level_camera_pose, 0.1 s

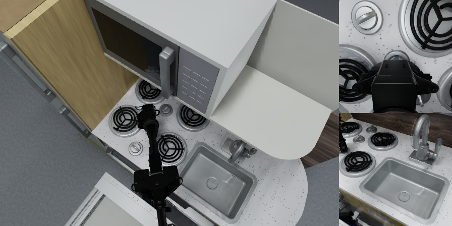R -69 852 321, 0 100 1, -39 -1 92, 34. Camera 877, 0 91 41, 100 0 0
R483713330500600501461499592034

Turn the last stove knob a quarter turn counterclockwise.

R483706330499600501461498592034
